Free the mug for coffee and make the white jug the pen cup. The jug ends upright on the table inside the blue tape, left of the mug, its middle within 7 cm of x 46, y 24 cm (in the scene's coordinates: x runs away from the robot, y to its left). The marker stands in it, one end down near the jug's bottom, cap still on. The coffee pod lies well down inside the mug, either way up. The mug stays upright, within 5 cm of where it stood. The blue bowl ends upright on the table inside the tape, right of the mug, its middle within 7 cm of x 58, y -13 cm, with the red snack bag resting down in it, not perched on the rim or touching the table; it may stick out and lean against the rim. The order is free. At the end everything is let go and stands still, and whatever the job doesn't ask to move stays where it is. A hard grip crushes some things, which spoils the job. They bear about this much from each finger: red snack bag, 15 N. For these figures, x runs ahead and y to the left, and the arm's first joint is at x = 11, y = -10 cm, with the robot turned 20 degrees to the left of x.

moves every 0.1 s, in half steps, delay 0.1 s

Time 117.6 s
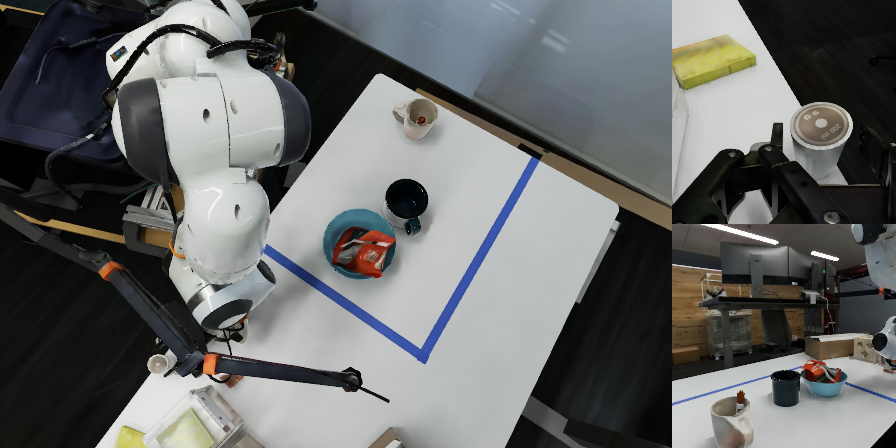C573 R398741241427544447441500581060e465604313

hold
hold
R503496499
R502496501
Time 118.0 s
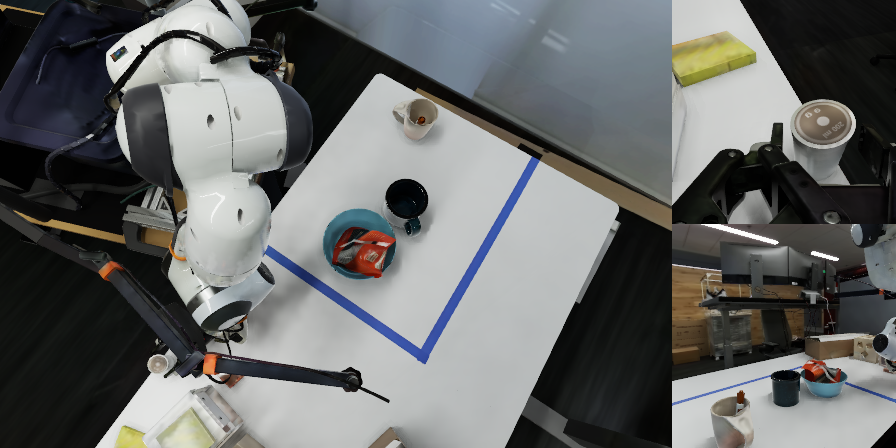C573 R398742241427544447441499581060e465605312

hold
hold
hold
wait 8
R501498503500500500460
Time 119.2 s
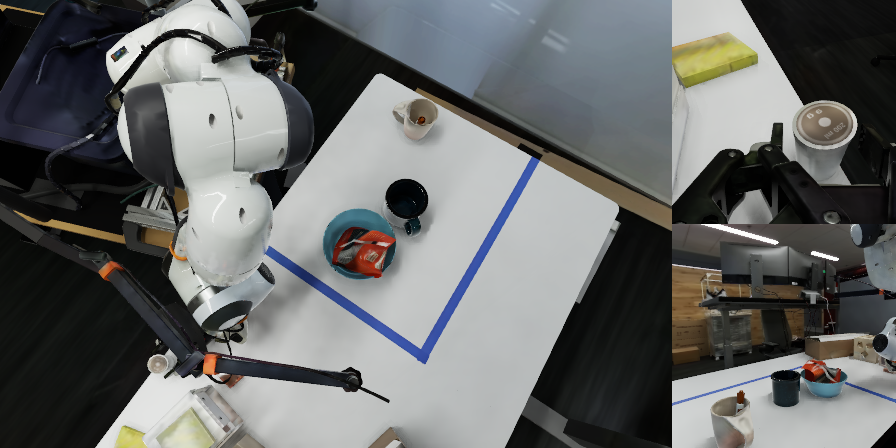C573 R398742240427544447441499580060e466605312

R501498503500500500460
R502498501500500500460
R502498501500500500460
R502498501500500500461
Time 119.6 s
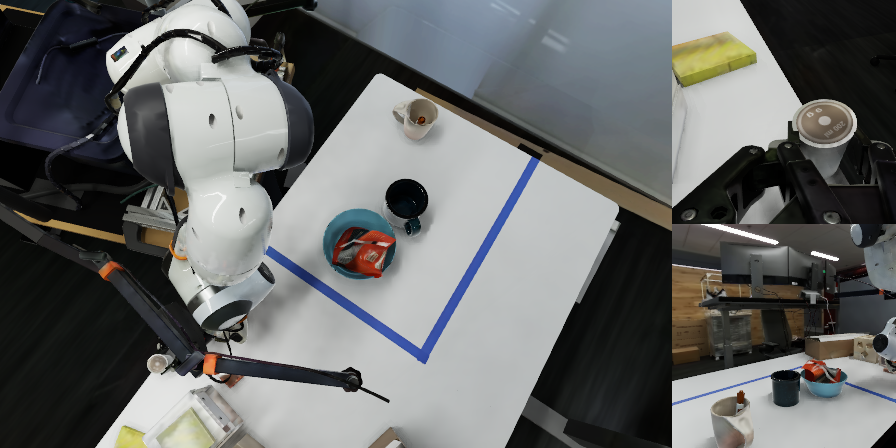C573 R398742241427544447441499581037e466605312

R502498501500500500465
R502498501500500500465
R502498501500500500465
hold
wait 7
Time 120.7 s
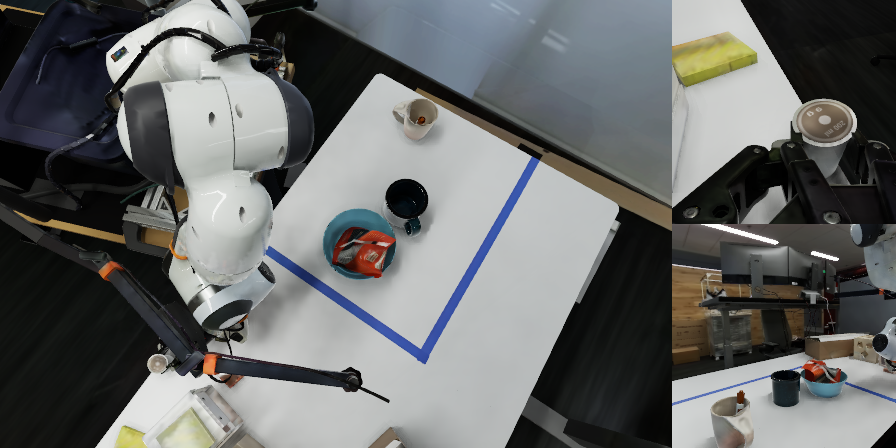C573 R398742241427544447441499580035e466604313

R520474515
R541448533
R585422555501500496490
R618400569506500496490
R643394575509500493490
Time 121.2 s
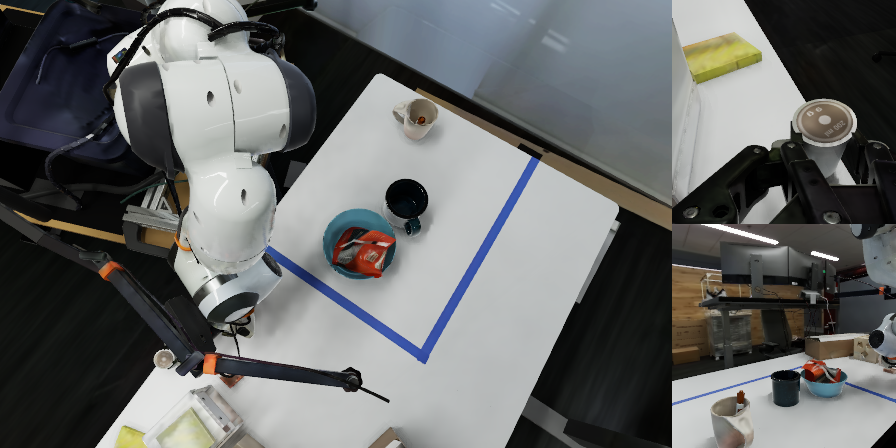C573 R405737244429545447440501580035e466599318

R655394579512500489490
R655400584515500488490
R650406586517500487490
R646416591518498485490
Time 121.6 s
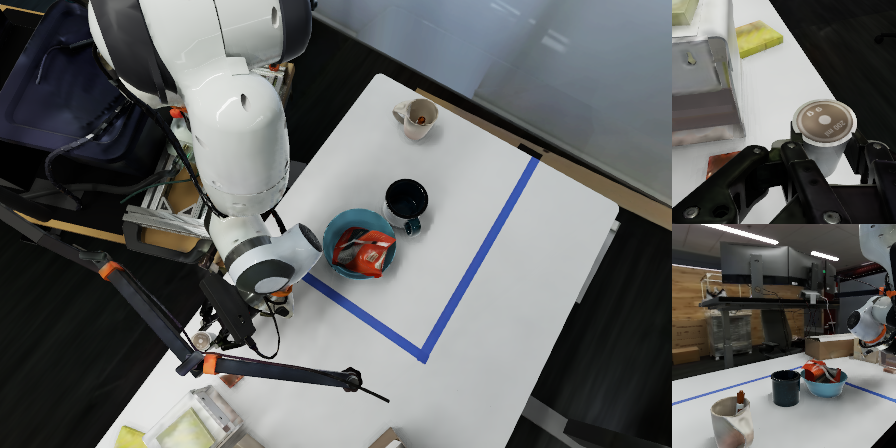C573 R430724254432552448440502580035e465583334

R645422595518498485490
R643430601520498484490
R642436604520498484490
R641440606521496482490
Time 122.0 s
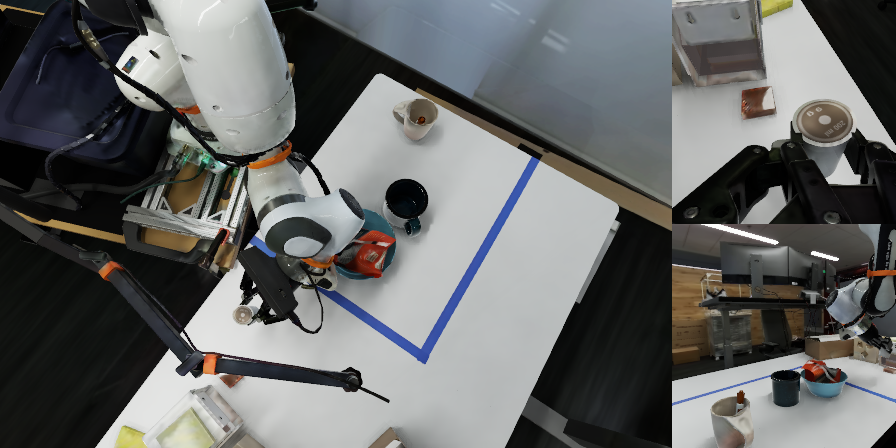C573 R454715268439563452440501580035e458572348

R640444608522496480490
R640448610524496481490
R640452610524496479490
R640456610524496479490
